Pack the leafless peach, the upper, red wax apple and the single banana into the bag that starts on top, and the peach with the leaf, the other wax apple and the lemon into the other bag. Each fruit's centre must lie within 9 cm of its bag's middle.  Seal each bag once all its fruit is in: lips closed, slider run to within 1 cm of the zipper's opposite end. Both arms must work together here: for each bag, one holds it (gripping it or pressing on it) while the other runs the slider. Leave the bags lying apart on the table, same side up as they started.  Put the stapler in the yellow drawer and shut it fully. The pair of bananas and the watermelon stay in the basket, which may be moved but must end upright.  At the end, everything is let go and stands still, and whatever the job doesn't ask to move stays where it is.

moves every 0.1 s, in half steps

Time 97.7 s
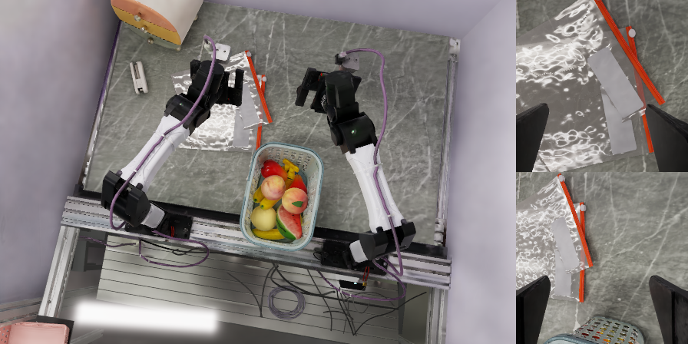C579 R540774359485562577595530495092 L479794371527565571596489474092

R483506475490500498494 L475504513504498499493
R465514451481500495494 L449506526508498501493
R449518431472500494500 L427508537514498501495
R449508438478502495500 L437488536519498498500
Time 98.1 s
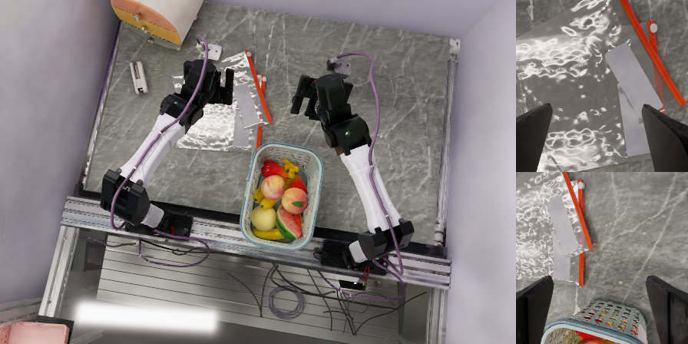C579 R535778352484570570596527495087 L470800373522567571597492478085

R455500439478506495494 L442470540525502495493
R460500435477508493494 L447462543529504494493
R455502429474508490495 L437466549530504496495
R461504436478508492500 L445470543526504497500
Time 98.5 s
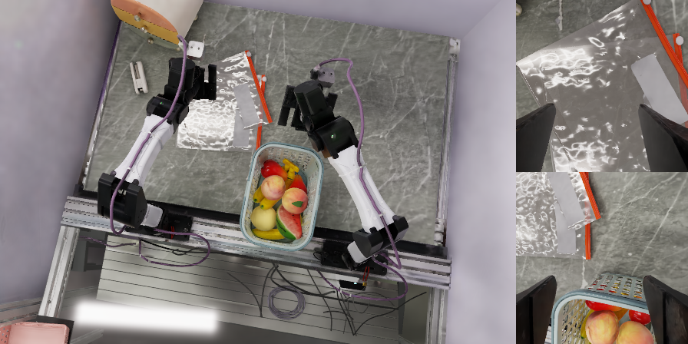C579 R526779343486579560597524492081 L459801378521563575598492480079

R464508434477508491493 L447472543527506498493
R466508430474510490494 L447468543529506497493
R458506423474510490500 L435472547530506499495
R464502434478508492500 L445468540527504498500
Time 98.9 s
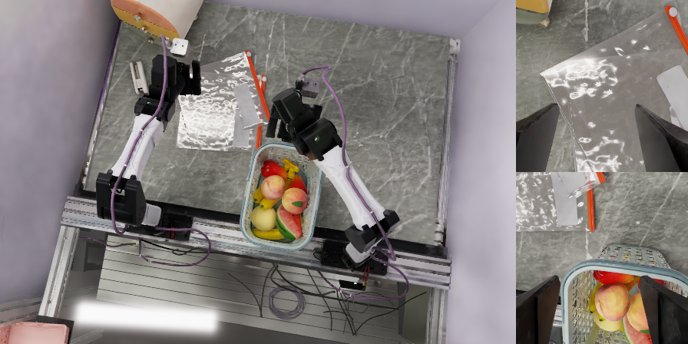C579 R519782333488586549597519489075 L449803383520558579598493481072

R467506431477508491493 L447466543527506498493
R469506430476508489493 L449468545528506500493
R460506422473508489495 L435476550528506500495
R466506430476506489500 L445482543524504501500
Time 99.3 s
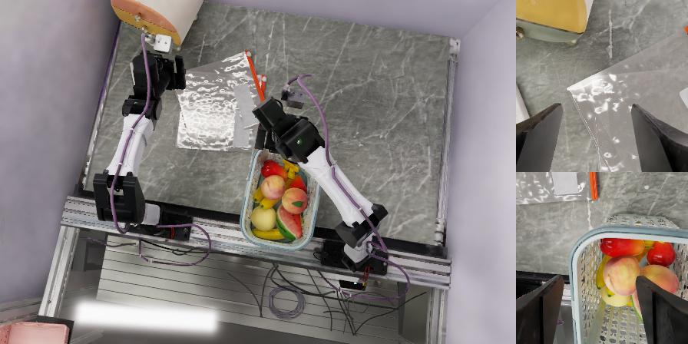C579 R512784324492592538598514486068 L439801388519551584598494481066

R468508426477506493494 L446490544523506502493
R467508421477506498494 L447494546523506502493
R458508413478504502495 L435496550524506501495
R458506426483502504500 L442494542521504501500
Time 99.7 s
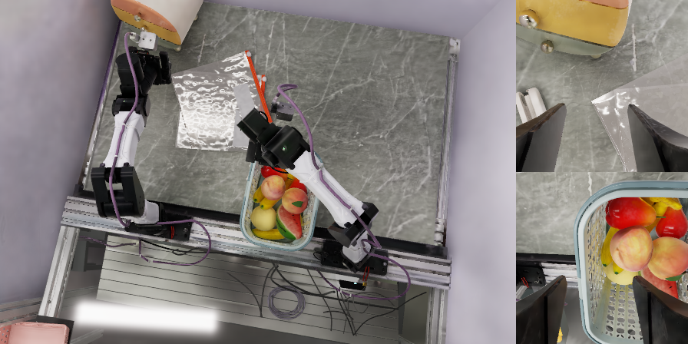C579 R506786314493595529598512484062 L428802394517545587598496483060

R455510426480502504493 L447492543521506501494
R455514423475504505494 L450488543523508502494
R450520414473504504500 L442488550524506504495
R458516423475502505500 L446486544521504504500
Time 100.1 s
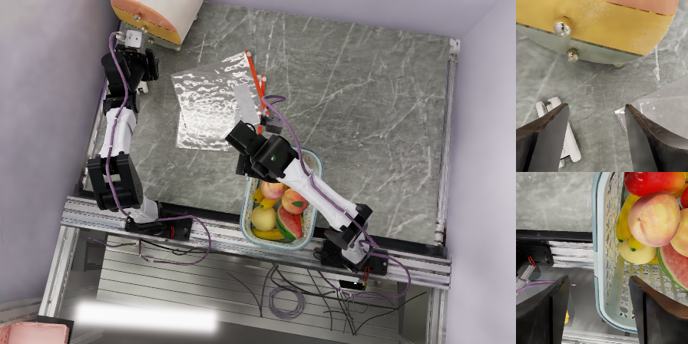C579 R498787305489597520597515483056 L419806398517541590599496483054

R476512445483502501500 L456484551521506504500
R492510468487504497500 L467476558524506504500
R500506482492504496500 L468470562525506505500
R502506483493502495500 L472466554524504504500
